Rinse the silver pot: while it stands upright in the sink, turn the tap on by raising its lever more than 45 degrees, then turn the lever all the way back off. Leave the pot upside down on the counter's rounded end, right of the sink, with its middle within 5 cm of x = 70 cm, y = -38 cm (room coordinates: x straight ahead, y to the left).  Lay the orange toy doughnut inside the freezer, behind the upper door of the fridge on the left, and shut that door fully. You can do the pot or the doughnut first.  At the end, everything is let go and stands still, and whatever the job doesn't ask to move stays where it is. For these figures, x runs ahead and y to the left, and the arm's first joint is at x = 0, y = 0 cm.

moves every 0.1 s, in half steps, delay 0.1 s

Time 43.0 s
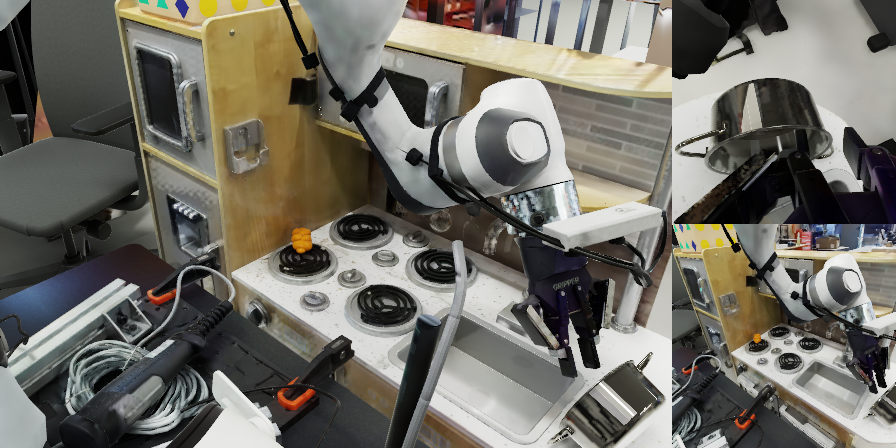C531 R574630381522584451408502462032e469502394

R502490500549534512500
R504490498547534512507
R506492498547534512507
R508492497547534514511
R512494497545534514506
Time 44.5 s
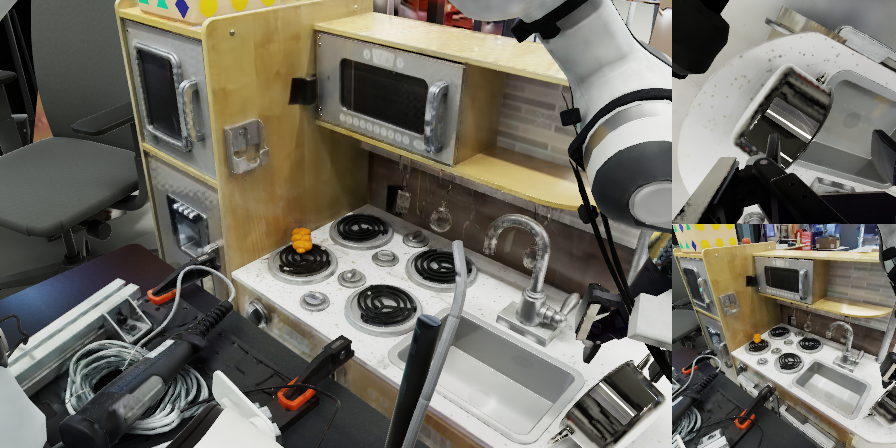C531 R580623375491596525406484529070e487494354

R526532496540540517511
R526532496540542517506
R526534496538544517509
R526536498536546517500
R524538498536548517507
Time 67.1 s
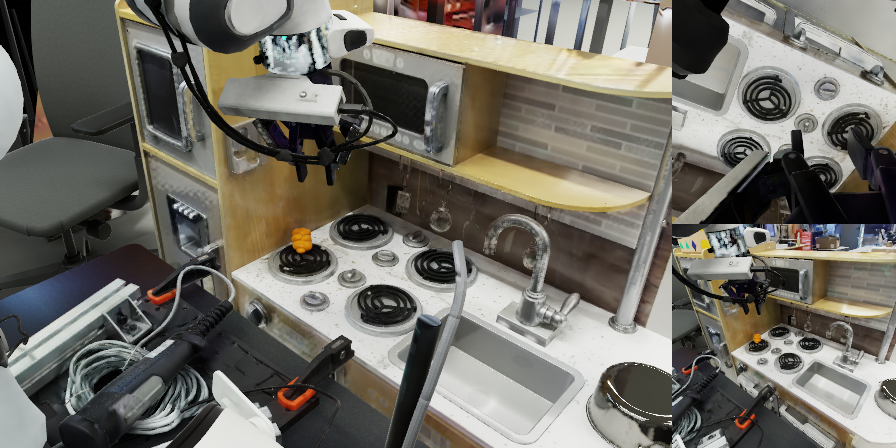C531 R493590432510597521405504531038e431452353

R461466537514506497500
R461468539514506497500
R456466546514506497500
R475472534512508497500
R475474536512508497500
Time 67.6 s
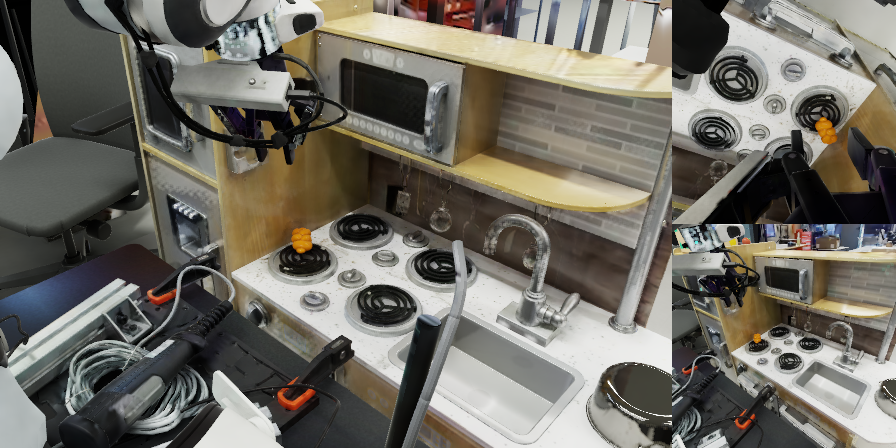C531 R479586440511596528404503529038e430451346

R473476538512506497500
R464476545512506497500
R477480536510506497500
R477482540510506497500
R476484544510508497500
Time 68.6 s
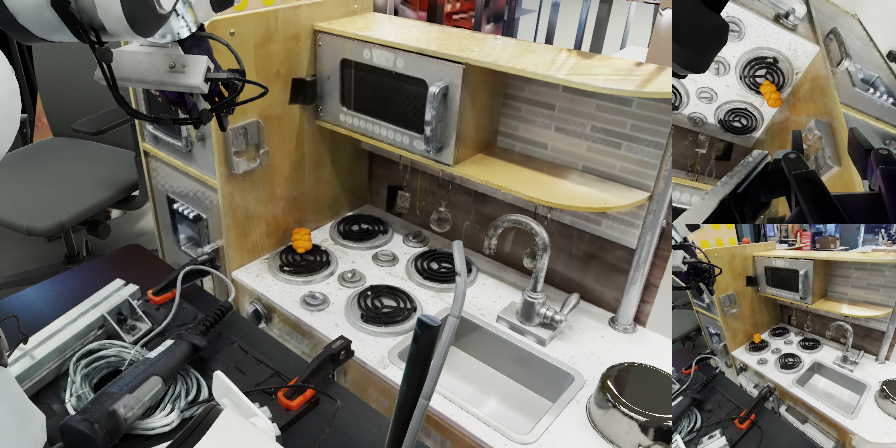C531 R455580455511591541403501525038e426451347

R486508553506506498500
R487512561508506495500
R490512573508506495500
R487514581510508495500
R498516574508508497500
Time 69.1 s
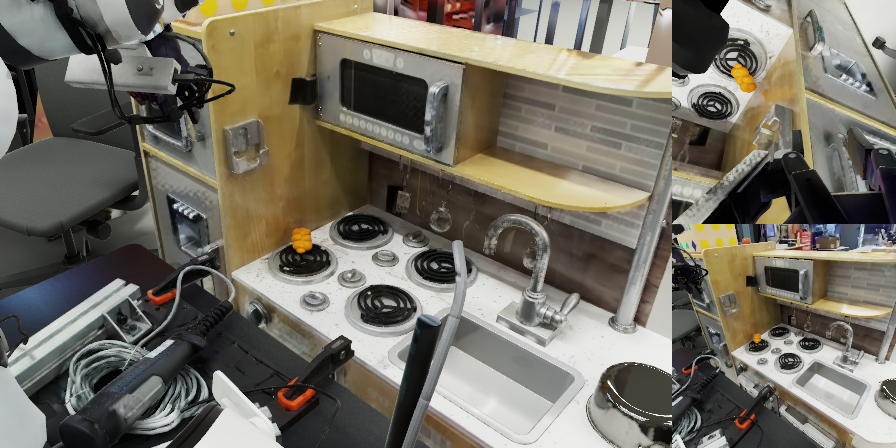C531 R443580462511588546402501521038e424451353

R504520574506510498500
R512520571506510498500
R512520571504510496500
R516518567504508496500
R519516563504508496500
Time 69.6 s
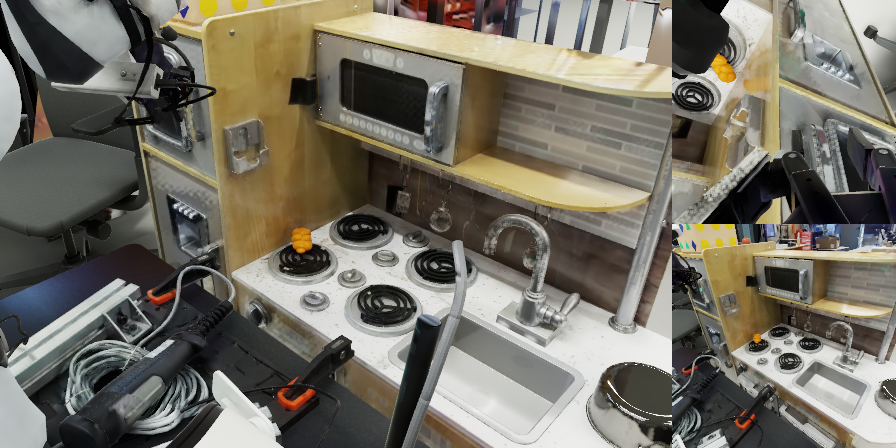C531 R436583470510586549402500521038e423453361

R525514556504508496500
R528512552502508496500
R528510548502508496500e494518547
R528508548504508496500
R528508546504508496500
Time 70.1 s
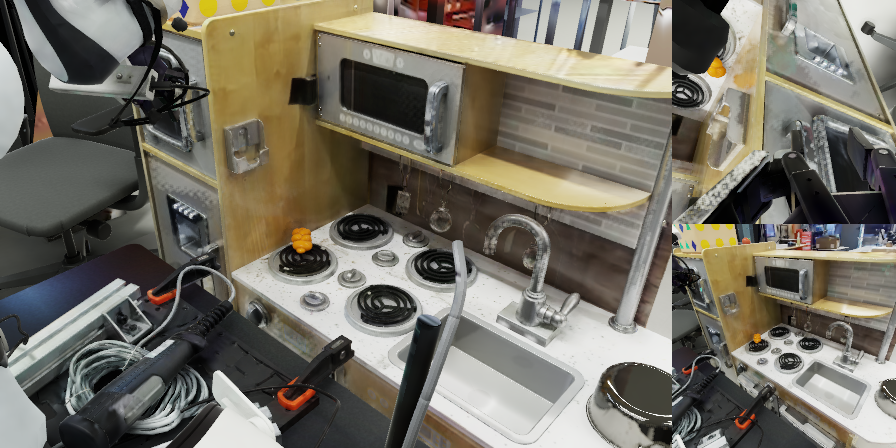C531 R433584474510586550402499520038e422455367

R533508541502508496500
R535508539502508496500
R535506535502508496500
R537506531502510496500
R535504531502510496500
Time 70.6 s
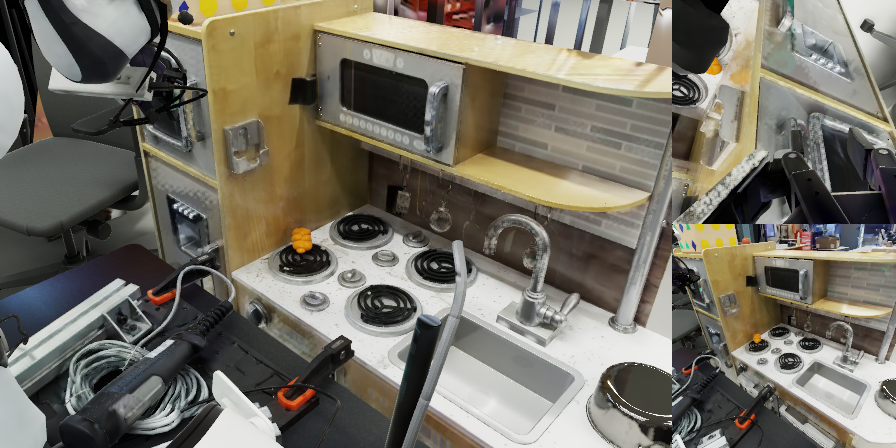C531 R432585476510586550402500520038e421455369

R537504531502508496500
R532504527502506496500
R524504518
R511504509
hold
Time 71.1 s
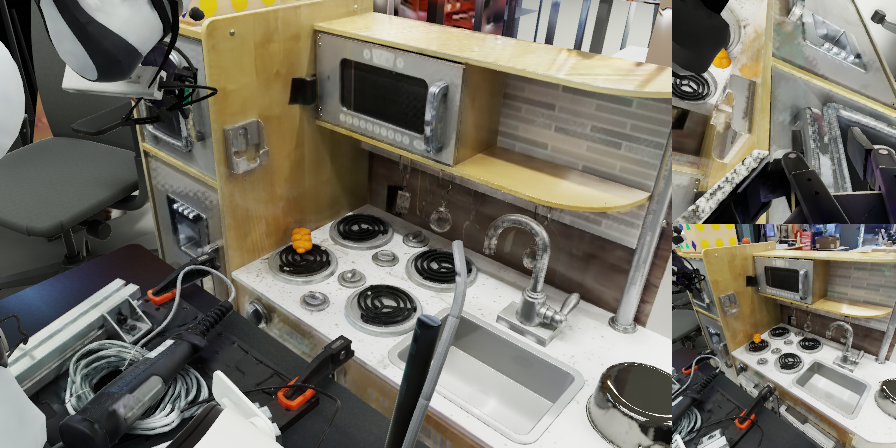C531 R436585480513585551403501524038e420457372

hold
R498498496
R498496496
R500496496
R500498496
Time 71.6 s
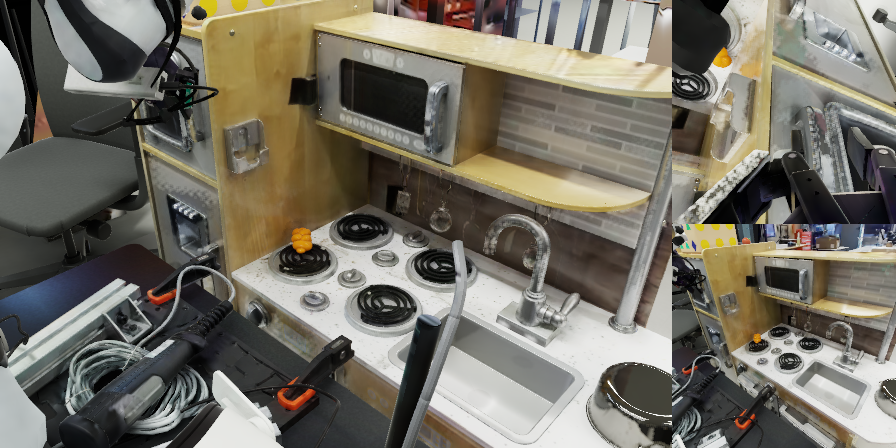C531 R436585480514585551403501524038e420457373

R500498496
R500498496
R500498496
R500498496
R500498496
R500498496
R500498496
R500498494
R500498494
R500498496
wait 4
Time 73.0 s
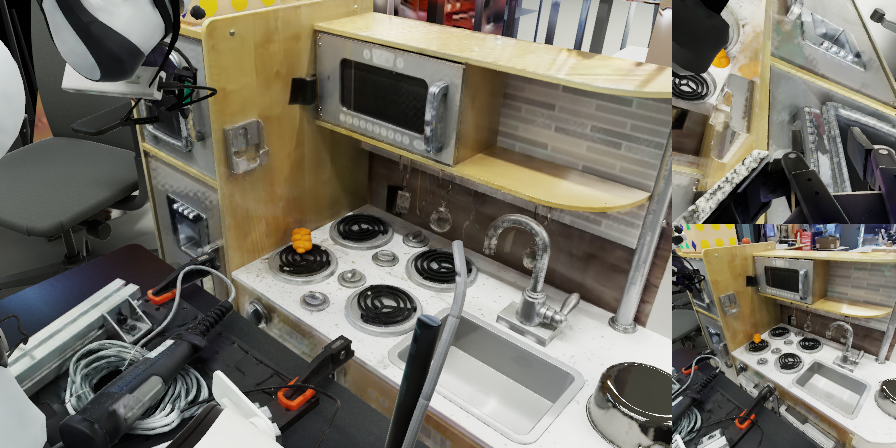C531 R436585480513585551403501524038e420457373

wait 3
R505514508
R505526516
R508540521
R509548533
R505548540e450544580
R502546544e448544576
R499540542e457540566
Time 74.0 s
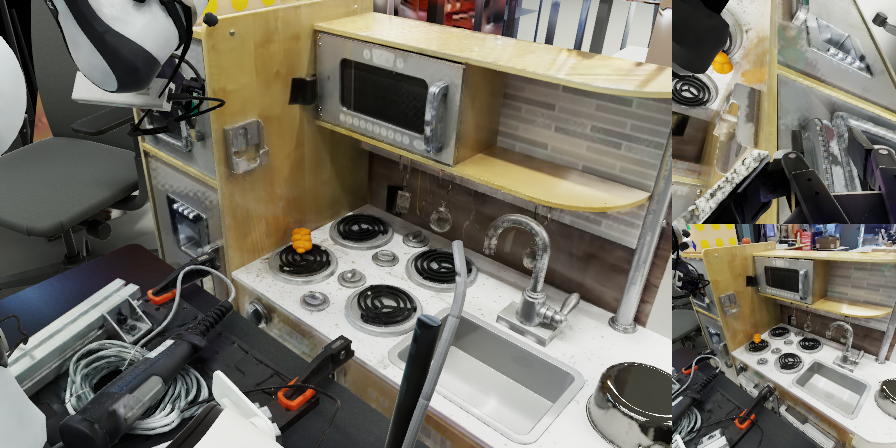C531 R438590480513586550403500524038e416460378

R501532536
R505518534502498498493
R507508534502498498493
R505502532502500498488e492518527
R506502530502500498494e494516525
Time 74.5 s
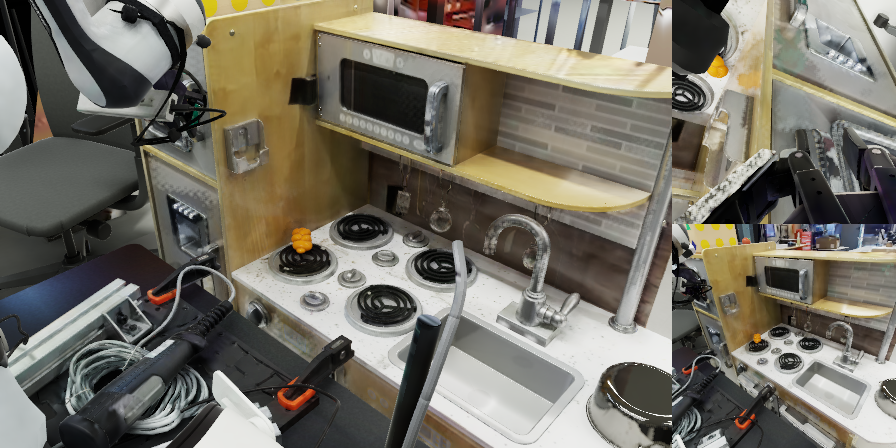C531 R438594483512586550403500524031e413463384

R506504526502502498495
R508506525
R495510514
R484510505
R472508498500506500500
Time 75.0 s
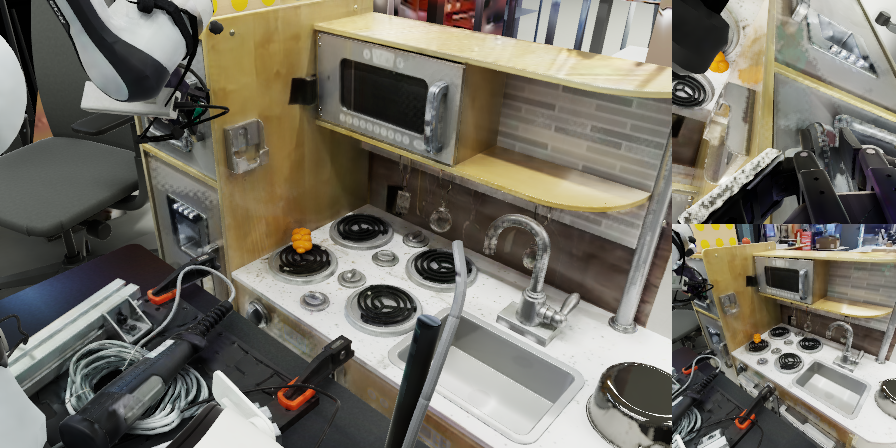C531 R438594484513586550403501523025e412463384

R463508493500508500500
R455506486502510502500
R457506483502510500500
R461506487502510500500e443502489
R467504493502508500500e455502490
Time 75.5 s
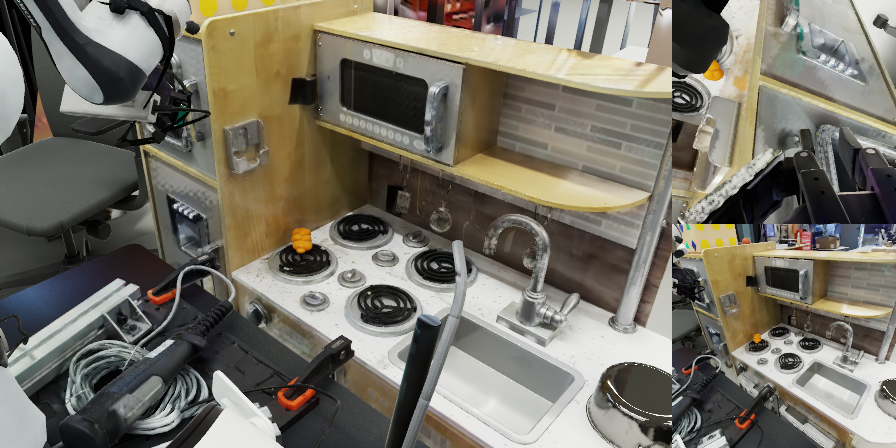C531 R432594481515586550403501526025e405463383

R475502494502506500500
R485500493
R488496497
R486496501502504496500
R484494501
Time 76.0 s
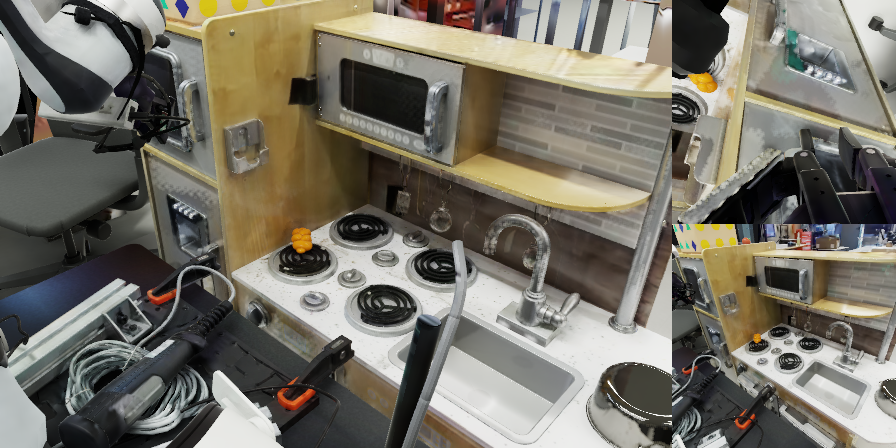C531 R427595478515586549404500529025e400463381

R484496503
R492496505
R499496508502506496500
R505496510502506496500
R505496512502504496500
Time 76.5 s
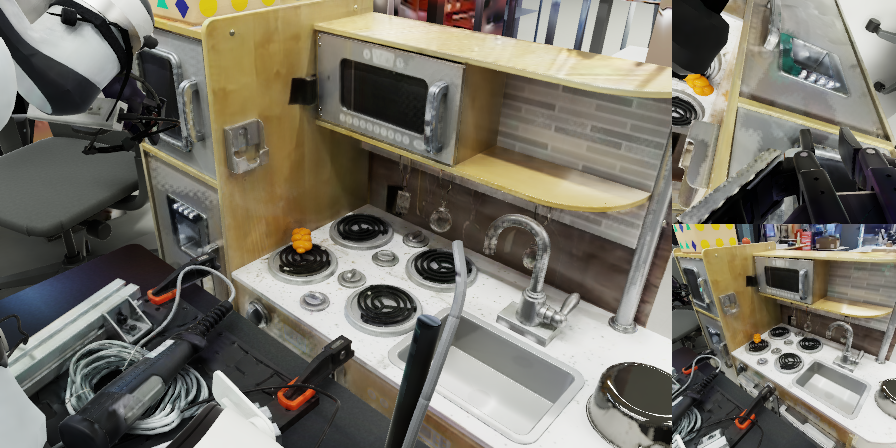C531 R424595477515586549404500529025e398463379

R503496512
R503496512
R503496512
R501496510
R501498508
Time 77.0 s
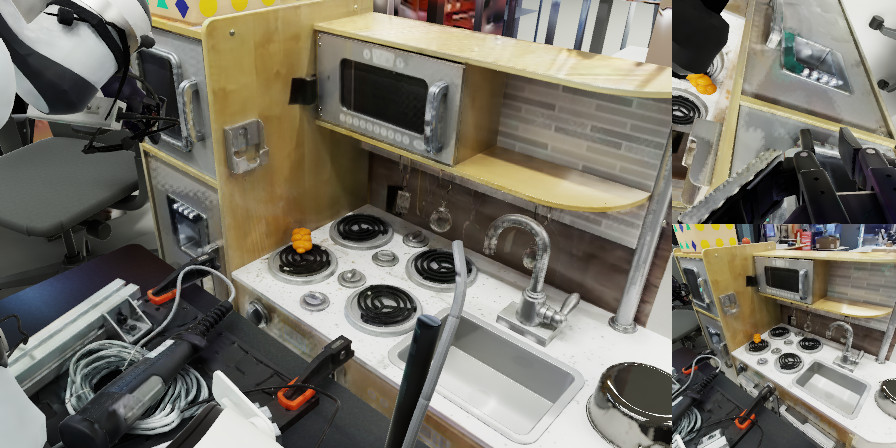C531 R425595477516586549405501530025e397463379

R503498508
R503498508
R502498506
hold
hold
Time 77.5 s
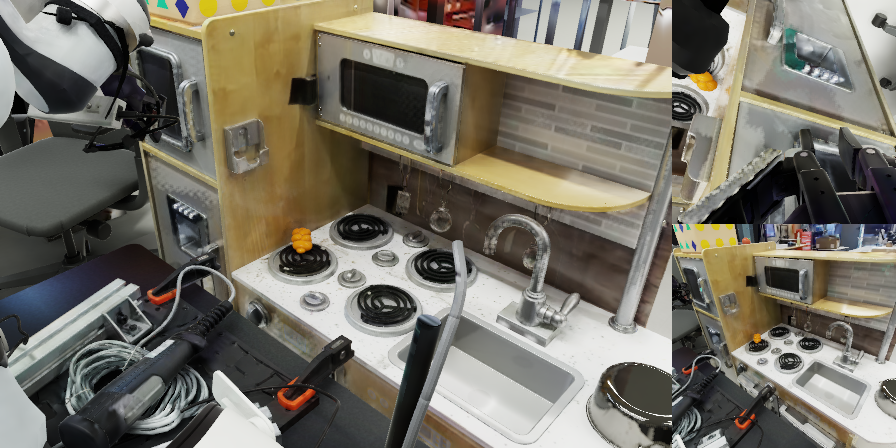C531 R425595478517585549405502530025e396463379

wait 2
R520494496500498502506
R538486495500494502506
R553478492500490504511
R557470491500486504506
R536470493502486506505
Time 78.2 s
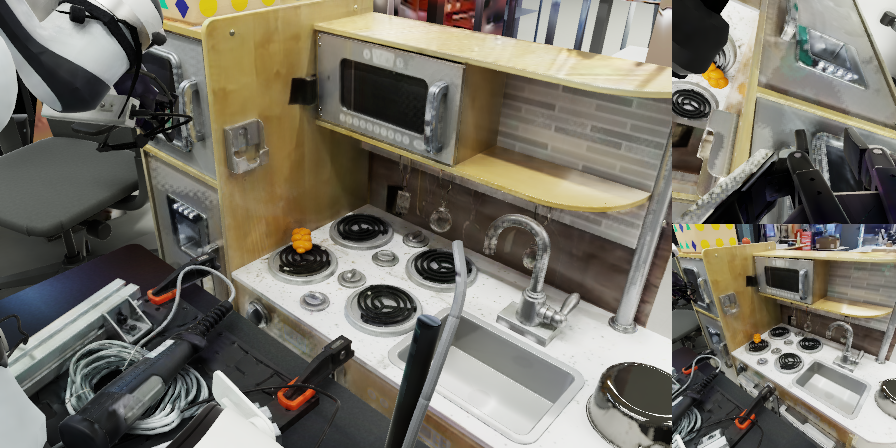C531 R431594478519585549405503531035e399463380

R522472504503488508500
R509478515502488506500e571484488
R502488524502488506500
R504490528502490502500
R502490520500492500500
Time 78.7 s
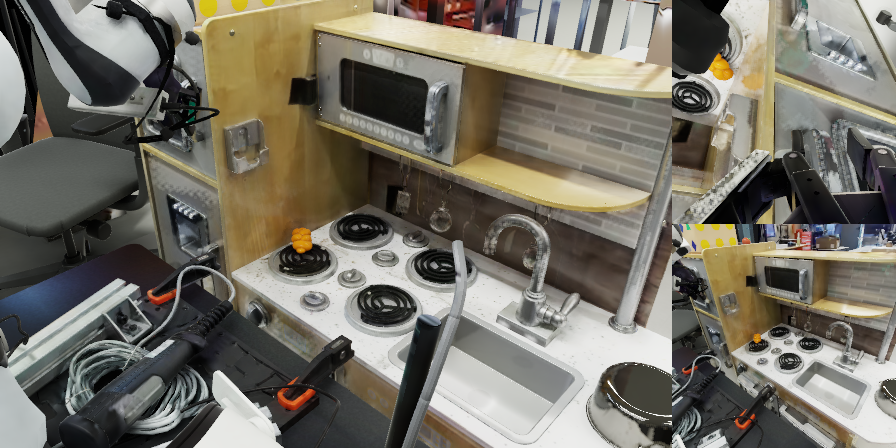C531 R437592480514585550404500527038e410461381

R497494518500494500500
R497494514
R499492508
R499494508
R499496508
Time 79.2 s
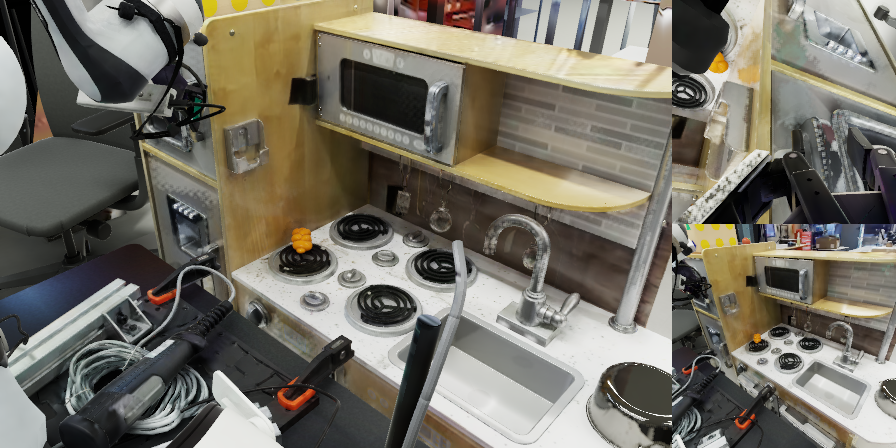C531 R438592484513585550404499527038e414462382

R499496508500494498496
R501494508500494498500
R498496504498494498491
R498498504498494498494
R498496500500494498495
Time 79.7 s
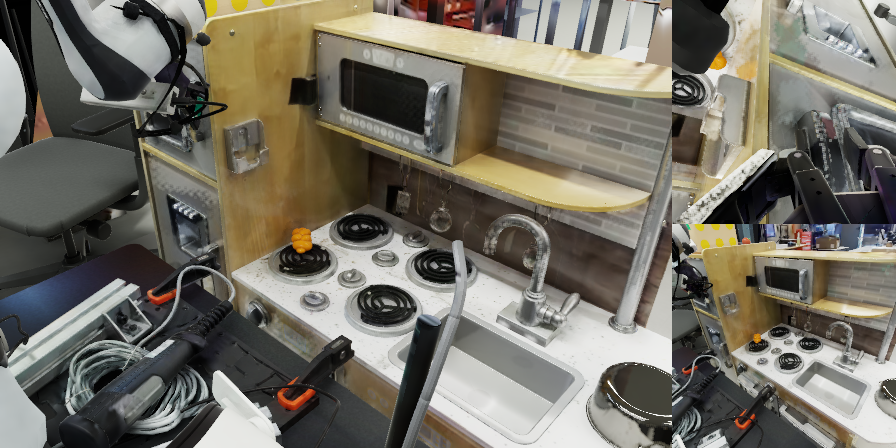C531 R438593487513585550404499527030e417462383

R500492496
R496492494500494498472
R492494495500494498473
R495494492500496498476
R497496492500496498478
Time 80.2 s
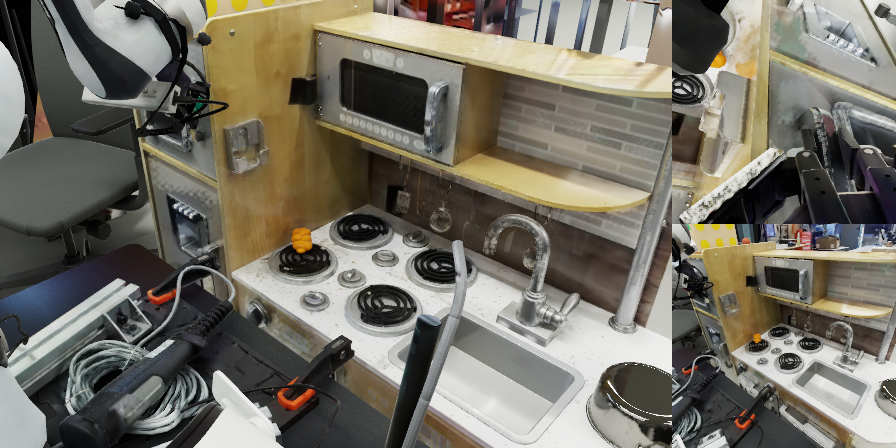C531 R439592487513585550404499526023e417463383

R497496492500496498478
R498496494500496500478
R498496494
R498496494
R498496494
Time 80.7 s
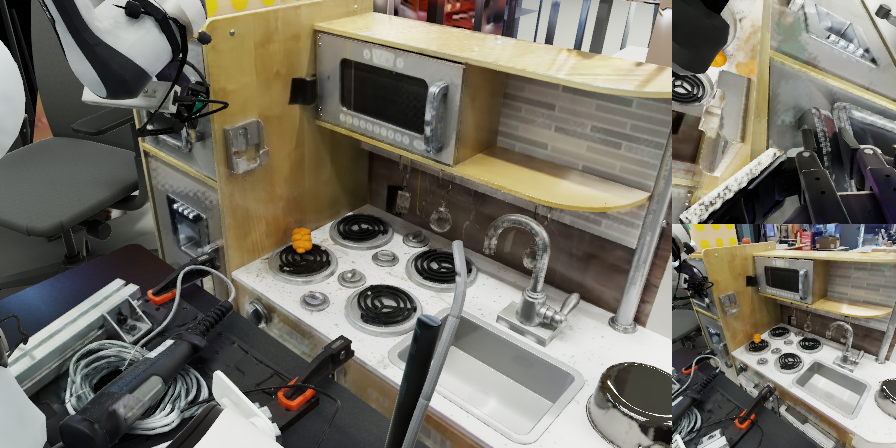C531 R439592487513585550403500526023e417463383

R498496494
R498496494
R498496494
R498496494
R498496494
R498496494
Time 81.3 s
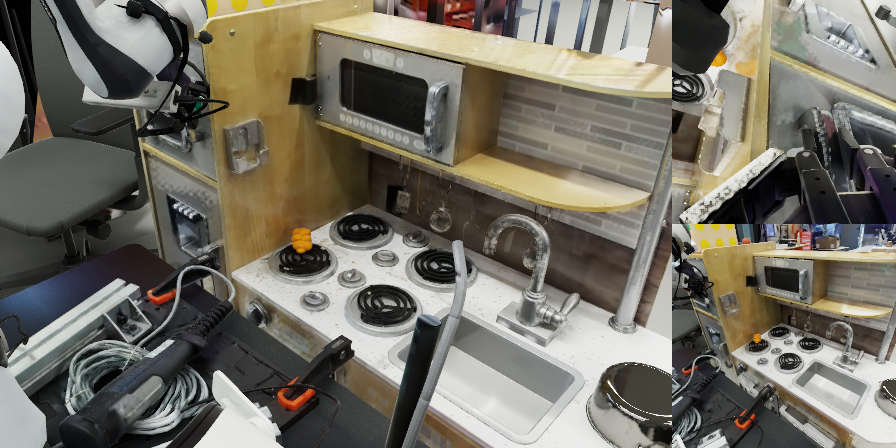C531 R439592487513585550403500525023e417463383

R498496494
R498496494
R498496494
R491496489500506502490
R483498483500512502490
R474498478500516502490
R468498475500518502490
R462498471500518502490
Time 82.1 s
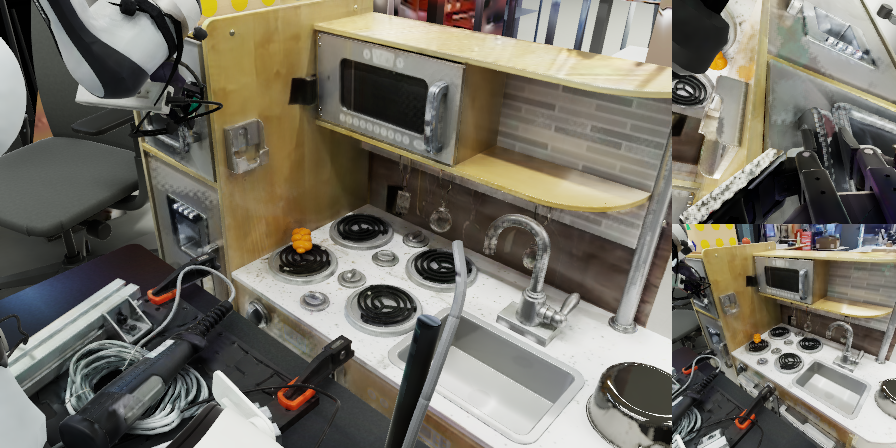C531 R437592486515585550404500528023e414462383

R460496471500518500490
R462496473500516500490
R466496477500514502490
R470496482500512502490
R475496484500510502490
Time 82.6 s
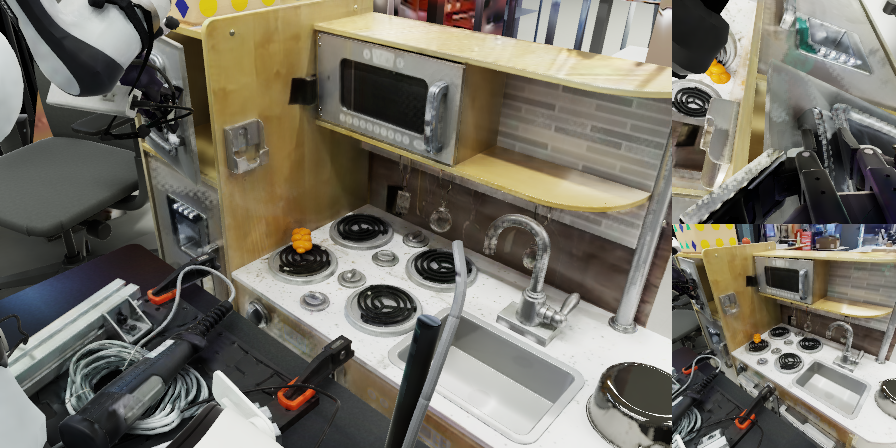C531 R431592482520585548407501537023e405462380

R475496484500510502490
R473496484500510502490
R473496484500510502490
R477496486500508502490
R481496488500506502490
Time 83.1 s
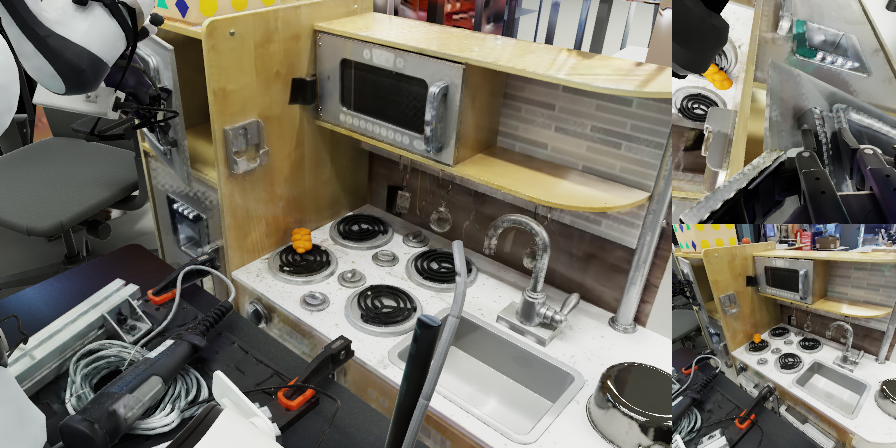C531 R428592481523585547409501542023e402461378

R485496491
R487496491
R489496493
R489496493
R491496493
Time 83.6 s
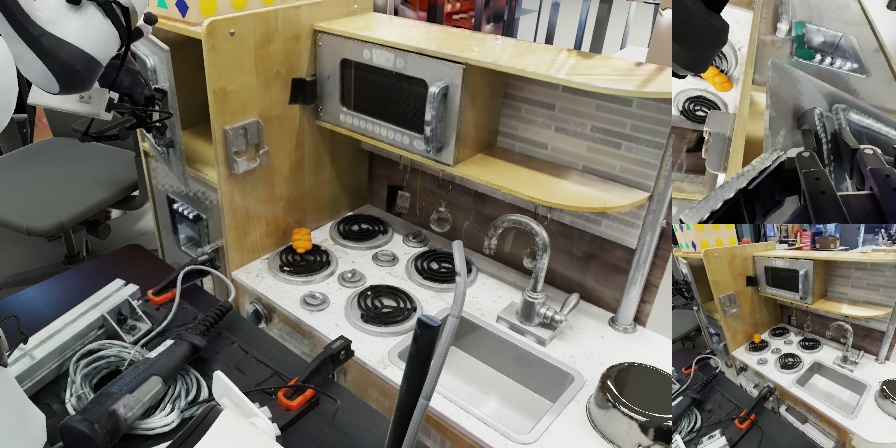C531 R427592480524585547410501543023e401461377

R491496493
R494496495
R496496494
R496496494
R498496496
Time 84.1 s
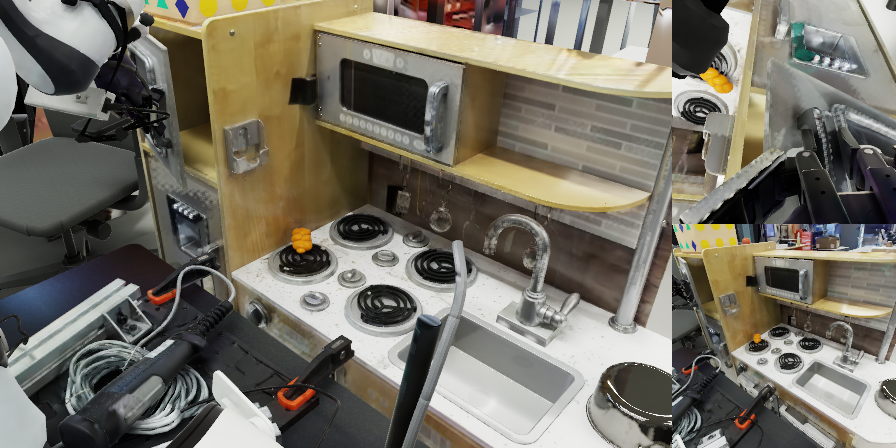C531 R427592480524585547410501544023e400461377

R498496496
R498496496
R498496496
R498496494500500502514
R497496492500500502511
R488494479494486504512
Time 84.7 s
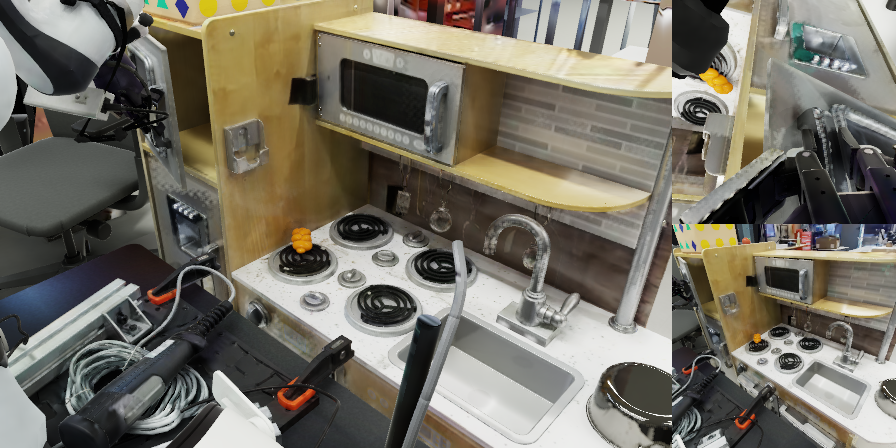C531 R426592480524585547410501544026e401461377

R483490465487470507505
R490484455485458507500
R506474445486452505500
R529468435496448500489
R542470426503446494489
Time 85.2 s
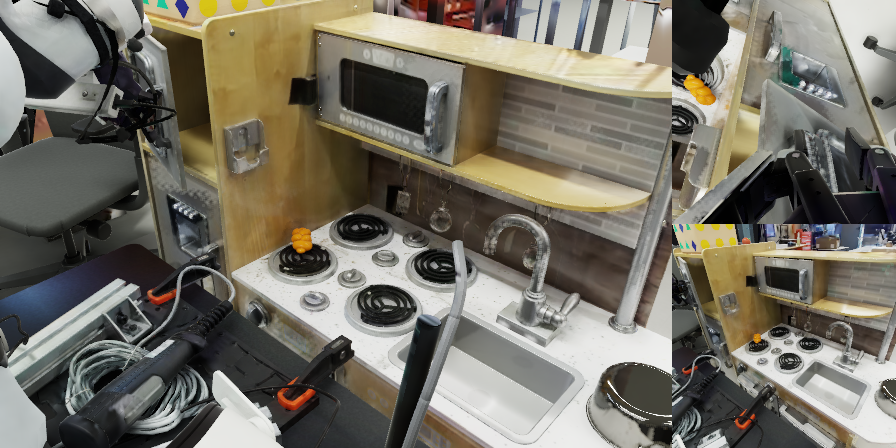C531 R424593473512589543403501524033e413457372

R551482436507446493484
R554494451509446493493
R565506487509450493486
R570516516507454493492
R563522535506464496494
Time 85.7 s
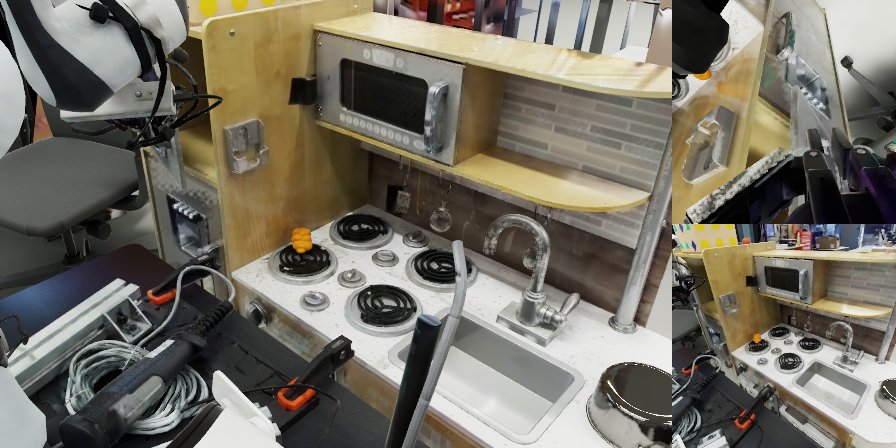C531 R433588463501587550401507490011e423455366

R550532550502472498492
R534540551500476500492
R526542546500480502494e527544584
R523540540498484502500e530542572
R523534532498486502500
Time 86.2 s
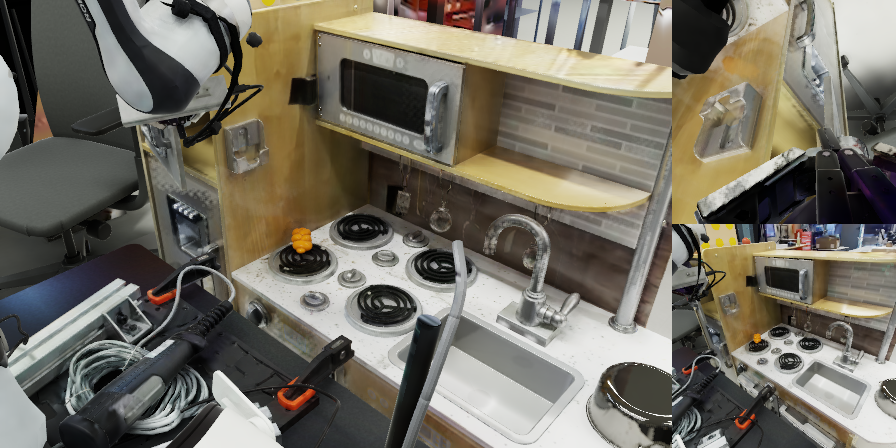C531 R441589468496585552404512473000e427458374

R522528526500488504500
R520526524500490504500
R516528523500490504500
R514528521498490504500e533530539
R511528517498492504500e531528536
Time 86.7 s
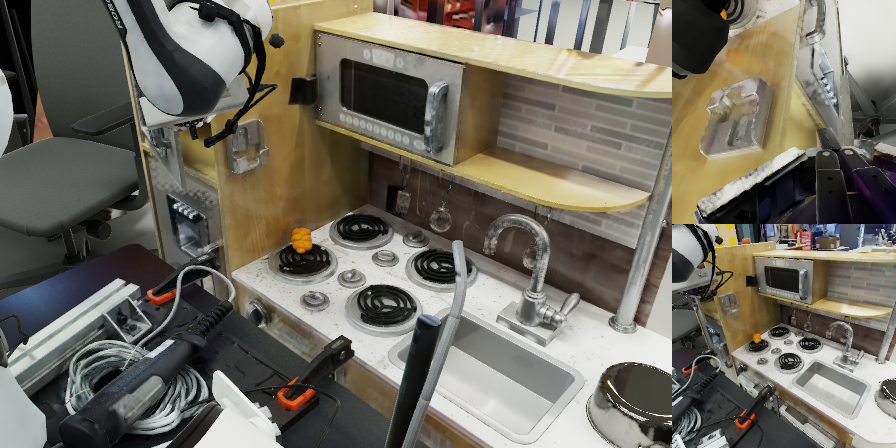C531 R445591471494585553407513467000e430461378

R509524513498494506500
R509524511498498506500
R503522510497498506500
R501522508497498506500
R501522508497498506500
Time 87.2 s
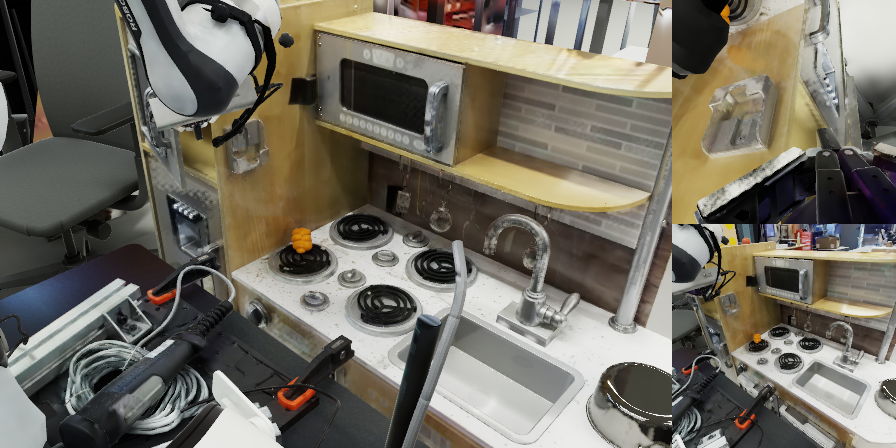C531 R446591472493585552408514464000e432462380

R501520508498500506500
R500518506498502506500
R498512502
hold
R498496502
